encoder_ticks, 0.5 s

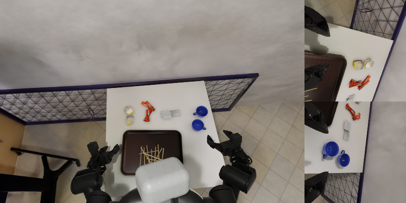R joints 18 -7 -29 -152 19 71 60, 377 -351 245, 79 19 -59, 24 -97 1, 92. L joints 21 0 26 -144 23 82 -11, 354 278 116, 67 -18 -72, 5 -95 29, 66. Camera 73 20 1316, 44 -1 -90, -4 -100 -1
2250,1966,1719,315,2260,2852,2733,92,2283,2047,2344,404,2314,2983,1923,66

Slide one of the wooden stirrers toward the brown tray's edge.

2250,1966,1719,315,2260,2852,2733,92,2198,2045,2301,542,3183,2930,2840,34
